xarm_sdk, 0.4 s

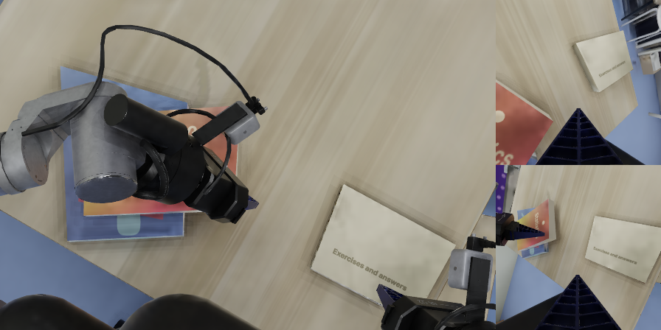R 257 -145 195, 26 61 -75, 33 -79 -52, 0. L 283 52 116, 20 -59 -78, -32 -79 52, 0. Camera 159 -9 1161, 16 9 -98, 49 -87 0
right.set_servo_cartesian([256.9, -145.0, 194.9, -145.3, -23.7, 7.2])
right.set_gripper_position(0)
left.set_servo_cartesian([282.9, 51.7, 115.7, 146.3, -20.5, -8.7])
left.set_gripper_position(0)

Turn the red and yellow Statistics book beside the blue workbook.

right.set_servo_cartesian([249.7, -80.7, 213.2, -147.0, -23.4, 11.3])
left.set_servo_cartesian([302.9, 97.3, 117.0, 146.6, -13.6, -5.1])
